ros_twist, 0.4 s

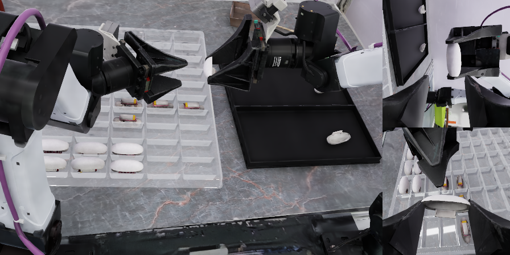R 312 -8 172, 9 99 -11, 99 -10 -8, 58. L 307 63 162, 49 -87 -8, 2 -8 100, 47. Camera -266 190 713, 61 -20 -77, -12 -98 16

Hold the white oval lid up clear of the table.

right_twist: {linear: {x: 0.001, y: 0.027, z: 0.011}, angular: {x: 0.11, y: -0.09, z: 0.08}}
right_gripper: {position: 0.047}
left_twist: {linear: {x: -0.008, y: -0.021, z: -0.001}, angular: {x: -0.08, y: 0.10, z: 0.10}}
left_gripper: {position: 0.047}
